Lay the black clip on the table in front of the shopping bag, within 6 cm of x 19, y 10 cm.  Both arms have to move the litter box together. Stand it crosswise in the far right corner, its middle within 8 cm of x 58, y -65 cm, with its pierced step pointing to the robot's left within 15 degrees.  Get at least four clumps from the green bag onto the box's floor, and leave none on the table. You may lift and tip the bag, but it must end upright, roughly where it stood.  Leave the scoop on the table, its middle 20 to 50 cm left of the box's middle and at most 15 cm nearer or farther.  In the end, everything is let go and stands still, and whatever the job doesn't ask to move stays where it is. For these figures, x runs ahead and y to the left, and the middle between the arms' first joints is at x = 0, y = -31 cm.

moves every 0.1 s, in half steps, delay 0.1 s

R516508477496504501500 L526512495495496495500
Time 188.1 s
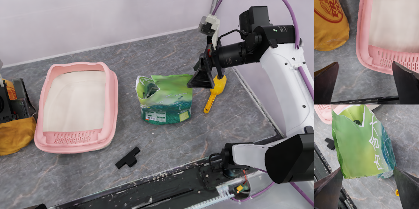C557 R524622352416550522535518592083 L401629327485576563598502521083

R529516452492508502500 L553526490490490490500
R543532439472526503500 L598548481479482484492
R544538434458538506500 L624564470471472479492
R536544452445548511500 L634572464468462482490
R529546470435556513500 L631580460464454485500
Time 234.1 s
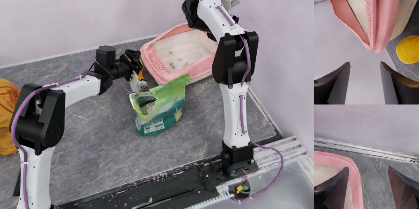C557 R572638413589540522535469412065 L482659407569535563463592489046

L500506500
done
